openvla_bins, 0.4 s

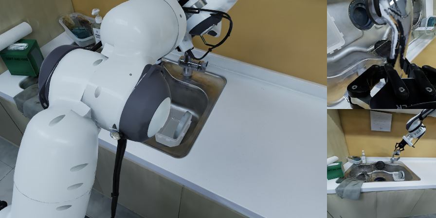R 27 -247 945, -45 22 87, -50 -86 -4, 29. Camera 1051, 0 -67 -74

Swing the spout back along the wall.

118 121 135 130 147 152 1
